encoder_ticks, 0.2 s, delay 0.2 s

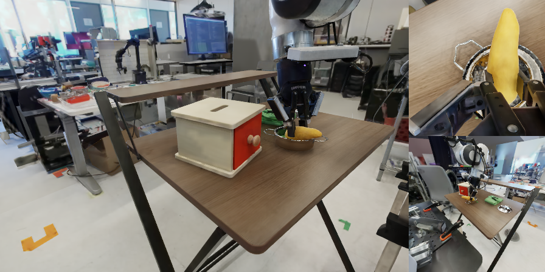R joints 16 40 -13 -106 20 129 17, 566 58 38, -26 12 -96, 45 89 -1, 30. Camera 354 550 235, 69 -62 -38, -68 -73 -3
2226,2501,1895,846,2275,3514,2236,30

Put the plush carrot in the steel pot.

2225,2505,1896,851,2279,3515,2225,0
